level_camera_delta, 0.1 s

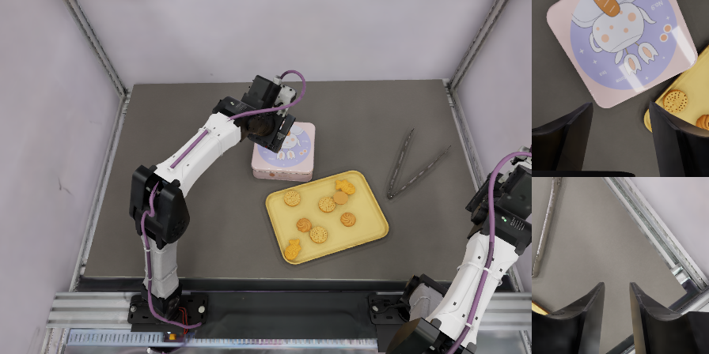R 468 767 351, 46 66 60, 79 0 -61, 26. L -23 797 566, 30 82 48, 83 2 -55, 59. Camera 965, -4 87 49, 100 4 0

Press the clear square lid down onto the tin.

R500500500500500500501 L505462501508500493501
